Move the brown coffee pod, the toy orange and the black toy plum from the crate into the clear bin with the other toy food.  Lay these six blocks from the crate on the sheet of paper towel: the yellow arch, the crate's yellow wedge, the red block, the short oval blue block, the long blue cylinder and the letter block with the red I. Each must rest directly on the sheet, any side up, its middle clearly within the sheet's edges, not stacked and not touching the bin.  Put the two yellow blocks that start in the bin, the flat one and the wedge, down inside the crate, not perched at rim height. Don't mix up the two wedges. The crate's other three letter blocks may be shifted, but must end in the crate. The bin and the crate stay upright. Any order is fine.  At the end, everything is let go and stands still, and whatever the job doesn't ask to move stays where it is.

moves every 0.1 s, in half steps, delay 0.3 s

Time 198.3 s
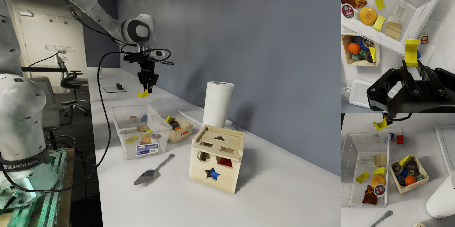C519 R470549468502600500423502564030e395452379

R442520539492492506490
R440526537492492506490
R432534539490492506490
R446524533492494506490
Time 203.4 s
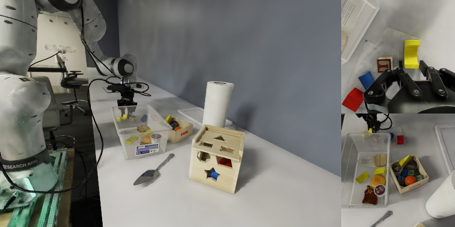C519 R436592481494598483414504551045e401459402

R546370507506500496482
R568378501508502494486
R580398495508502494500
R586422489506502494500
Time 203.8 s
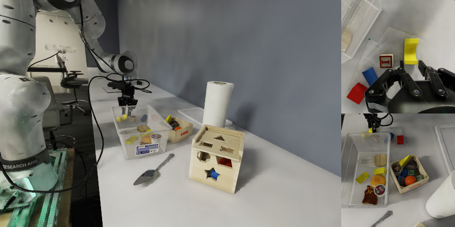C519 R438586482495598483414504550035e400458400

R568450487
R570460483504500494500
R576464479504500494500
R586460475504500494500
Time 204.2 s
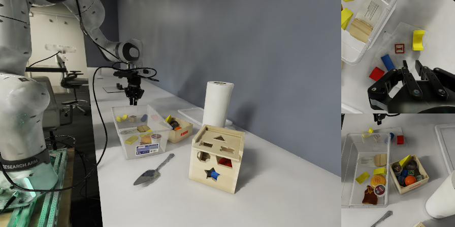C519 R449572483497599488414503552026e400456395

R574464477504500494500
R576466473504500492500
R576468467504500492500
R584468463504500492500
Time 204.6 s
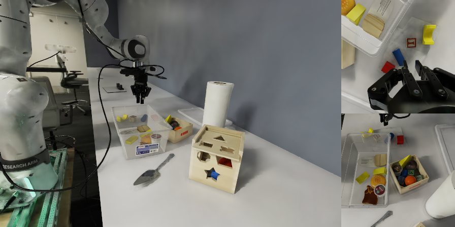C519 R459568481498600491415503552026e401456394

R570472469504500492500
R572476463506500492500
R574478459506500492500
R585480453508500490500
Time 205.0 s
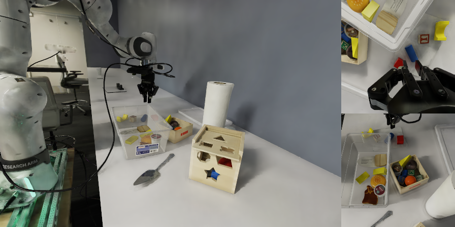C519 R470565477499600493415503553026e403456393

R568480461508500490500
R568484457508500490500
R567486451508498490500
R573488443508498490500
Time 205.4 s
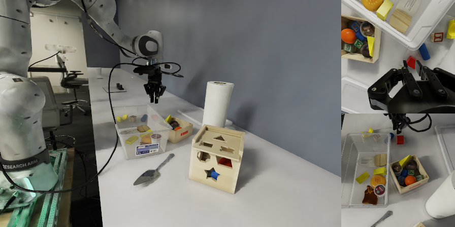C519 R481564471501600494416504554026e405456392

R557490451508500490500
R549498449506500492500
R539504452506500494500
R535506454506498494500
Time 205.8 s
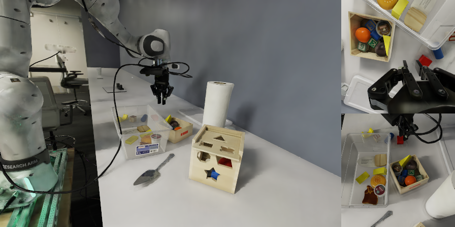C519 R491563464503600497416504554026e406456390

R532506458506500494500
R526504466506500496500
R516502478504500496500
R510506488504500496500
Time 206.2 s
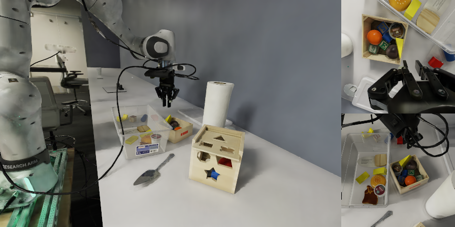C519 R497565457504600497416505554026e408456389

R508510496506500496500
R508514496506500496500
R508518496506500496500
R510518496
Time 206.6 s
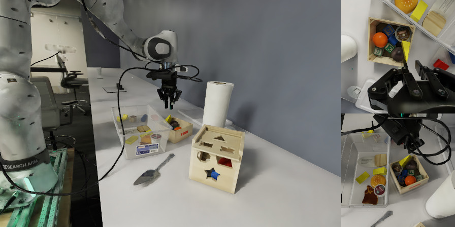C519 R500566454504600497416505554026e408456388

R510520496
R508514496
R508508498
R506502500
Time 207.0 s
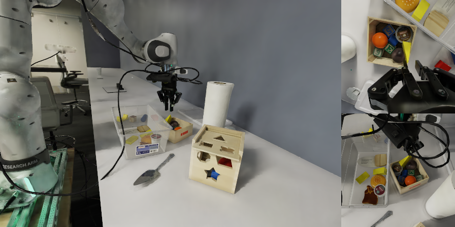C519 R500569453505600498416505554026e409457389

R506498500
R506498500
R506498500
R504498498
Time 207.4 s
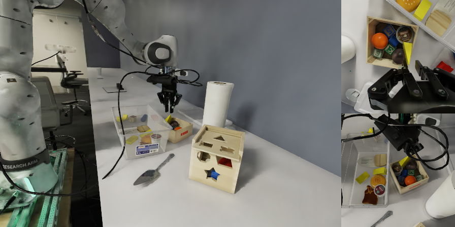C519 R500570453505600498416505554026e409457389

hold
R496496500
R494494502
R494494502
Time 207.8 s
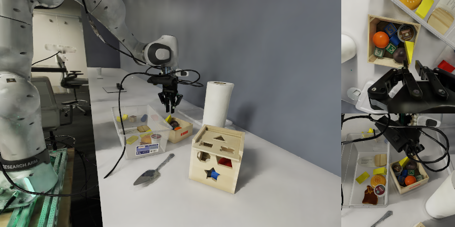C519 R502571452506600499416505554026e409457389

R496494500
R498496498
hold
hold
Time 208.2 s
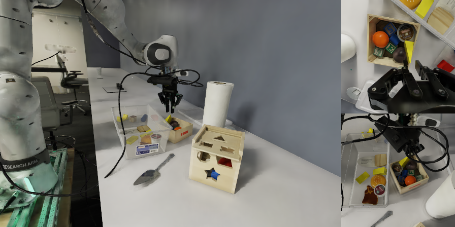C519 R501570453506600500416505554026e409457389

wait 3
R502506502
R504512504498500502500
R506516506
R506522506
R508526506
R508526506
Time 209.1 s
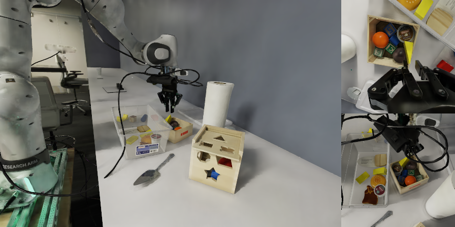C519 R501570452506600500416505554026e409456388

R510526506
R512526506
R512526506
R510526506
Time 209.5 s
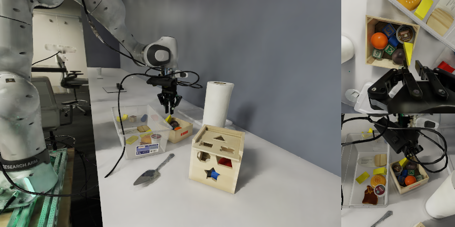C519 R501572452505600499416505554026e410457389

R510528506
R510526506
R508522504
R508518504
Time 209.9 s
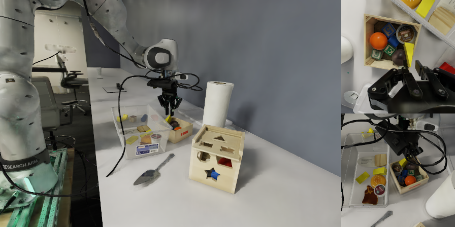C519 R501575453505600499416505554026e411458390

R508514504
R506510504
R506510504
R506510504
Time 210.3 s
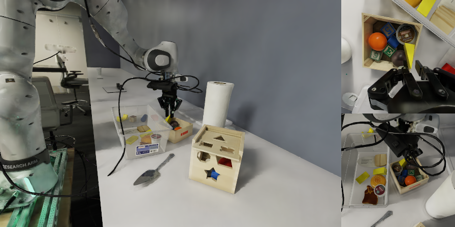C519 R501577452505600499416505554026e411458391

R504508502500500500474
R502506500500500500474
R502502500500500500478
R502500500500500500488
R500498500500500500492
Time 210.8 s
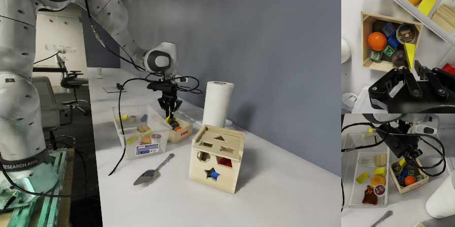C519 R501578453505600499416505554017e412458391

R500498500500500500492
R502480496500500500492
R502462494
R506424492
R506388492
R496362506
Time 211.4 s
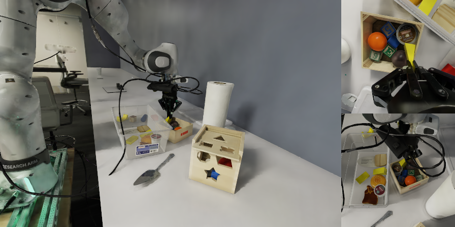C519 R501578453505600500416505554008e412458391

R486348520
R474376532496518506492
R468410540494534510492
R461448546492548514492
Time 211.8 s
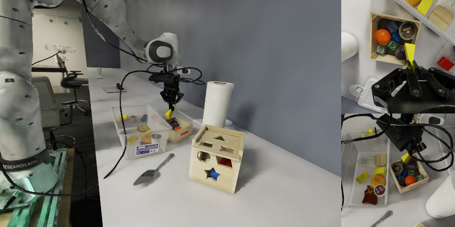C519 R503565454506600501416505554008e409457388

R457474552492556516492
R457492558492560518492
R459502560492560518492
R461508560492560518492
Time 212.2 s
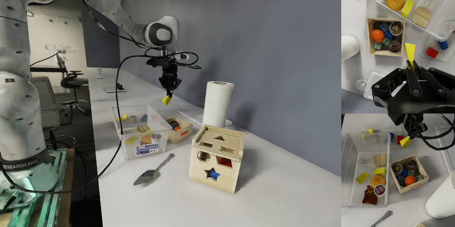C519 R499551460503600501424501565008e407455387

R461512558490560518492
R461516556490560516492
R461518554490560516492
R459522552490560516492
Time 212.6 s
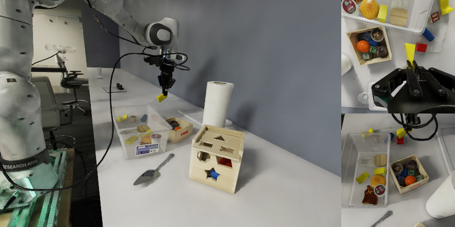C519 R493552469495600501445496583008e409457391

R459524550490562518492
R461528548490562518492
R461532548490560518492
R463536546490560516492
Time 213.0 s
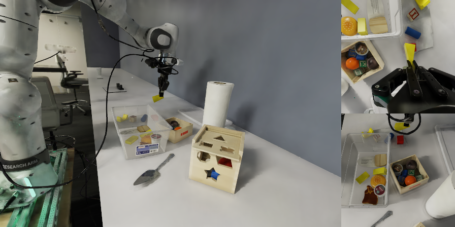C519 R487556477488599503470494595008e411460396

R463538546490560516492
R467542546492560514492
R471544546492560514492
R474550544492560514492
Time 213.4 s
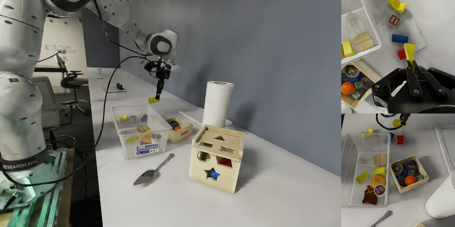C519 R481562484480598506499494600008e413462400

R472554540492560514492
R474562532494544510492
R476564524494528504492
R480560518494518502492
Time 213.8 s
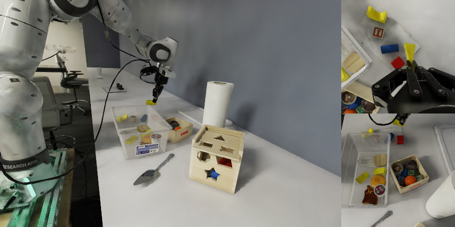C519 R477569490474596511527497596008e415465403

R480550516494512502492
R484536512494510500492
R488528508496508500492
R490524506496506500492
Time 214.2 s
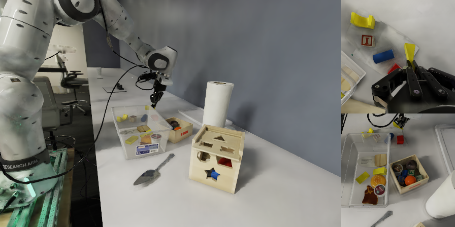C519 R475579494473595513539498592008e416467407

R490520502496506500492
R490520502496506500492
R490520502496506500492
R490520502496504500492
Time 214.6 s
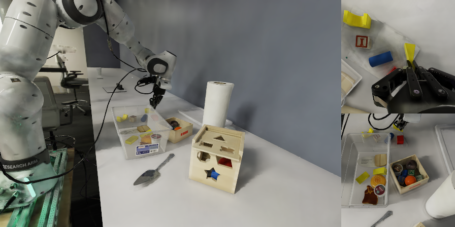C519 R474584495473595513540499592008e417469409

R490518502
R490512502
R490506502
R492502502
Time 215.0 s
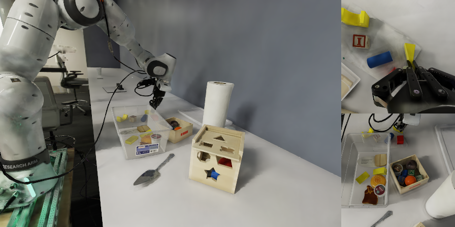C519 R474586495473595513541499591008e418470409

R492500502
R492498500
R494498500
R496498498
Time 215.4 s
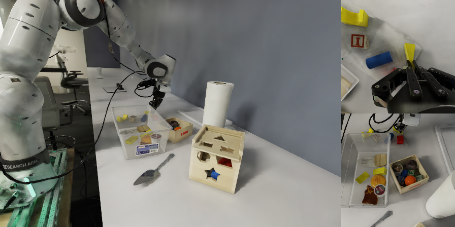C519 R474588495473595513541499591008e418470410

R500498496
R502498494
R502498494
R500498496
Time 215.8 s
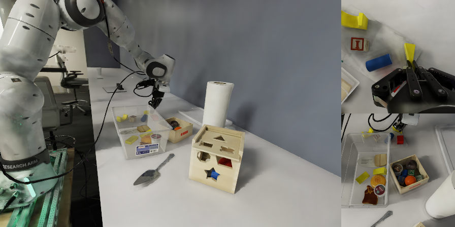C519 R473588496473596512542500591008e418470410

hold
hold
hold
hold
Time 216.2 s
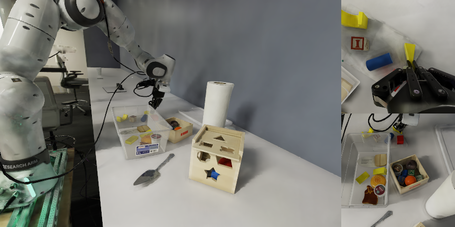C519 R473588495473596512542500591008e418470410

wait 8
R502502498500500500517
R502502498500500500517
R502500498500500500516
R502500500500500500507
R502474496
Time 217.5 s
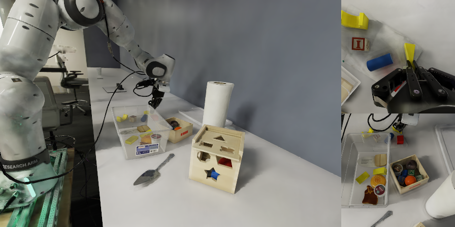C519 R473588495473596512542500591013e417470410

R504450492
R528422474498502496500
R552402459494504494500
R567412447492504492540
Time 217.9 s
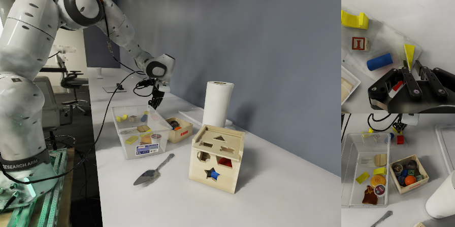C519 R473587495474596512542500591025e417469409

R573430443492504492540
R571452441492504492538
R548474461494502496528
R544482457494502496519
